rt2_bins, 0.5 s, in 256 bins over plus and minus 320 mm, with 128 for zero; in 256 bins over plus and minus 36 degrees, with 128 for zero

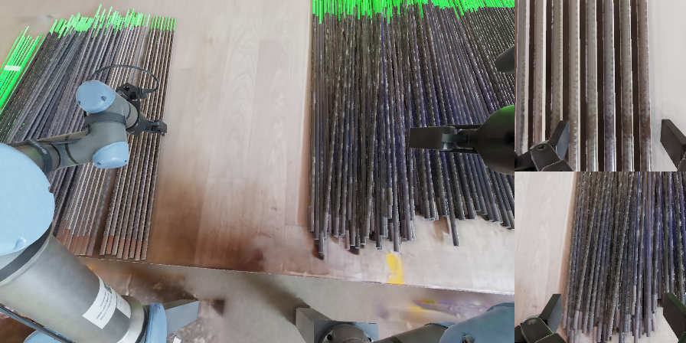R 379 -355 428, 49 3 -87, 2 -100 -2, 88. L 602 315 13, 25 2 -97, 8 -100 0, 80. Camera 163 -100 796, 38 5 -93, 6 -100 -3

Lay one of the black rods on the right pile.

0 128 128 128 128 128 128 0 128 128 126 128 128 128 22
